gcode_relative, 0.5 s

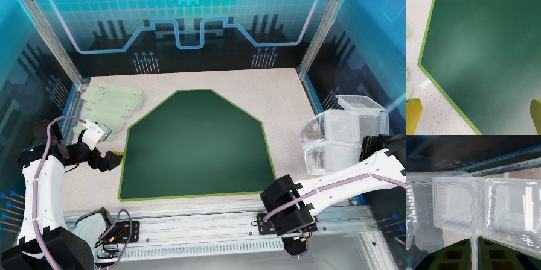R 143 -482 280, 67 -28 -68, -70 6 -71, 5. L 240 276 184, 54 -54 -65, -70 -71 0, 92. Camera -136 -6 824, 53 -3 -85, -6 -100 0

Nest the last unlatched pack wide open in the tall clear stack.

T1 G91 G1 X-1.9 Y-0.4 Z-36.5 A5.4 B4.6 C1.9 S0.0
T2 G91 G1 X0.2 Y-0.2 Z-0.9 A-0.2 B0.1 C0.0 S93.0
